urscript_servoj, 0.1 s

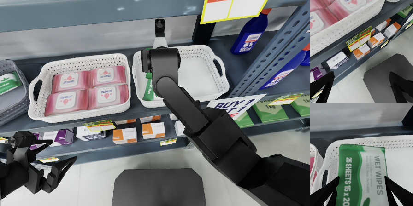R joints -27 -4 43 -97 11 -40 81, 594 7 120, 75 3 -66, 4 -100 0, 69. L joints 7 -90 -81 138 55 34 5, 299 292 61, 62 -34 -71, -50 -87 -1, 93. Torso joints 40. Base. Camera 219 25 466, 50 -1 -87, -1 -100 0
servoj([-0.4678, -0.0766, 0.7480, -1.7004, 0.1877, -0.6927, 1.4170]) # right
rq_move(79) # right
servoj([0.1244, -1.5646, -1.4072, 2.4069, 0.9541, 0.5938, 0.0803]) # left
rq_move(17) # left
set_torso([0.040])
set_base([0.000, 0.000, 0.0000])

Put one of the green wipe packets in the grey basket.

servoj([-0.4678, -0.0736, 0.7480, -1.7013, 0.1860, -0.6927, 1.4169]) # right
rq_move(96) # right
rq_move(14) # left
set_base([0.000, 0.000, 0.0037])
